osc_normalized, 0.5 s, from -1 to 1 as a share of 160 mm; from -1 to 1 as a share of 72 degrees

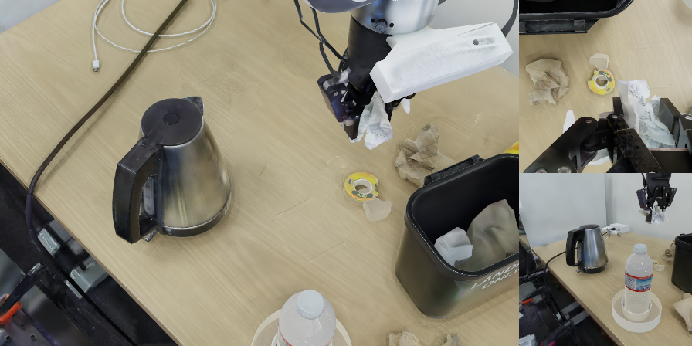R 557 -177 214, -4 -5 -100, -92 40 2, 40. Camera 111 -408 792, 43 39 -82, 68 -74 0

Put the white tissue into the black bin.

[0.054, -0.788, 0.091, 0.001, -0.023, 0.113, 0.97]
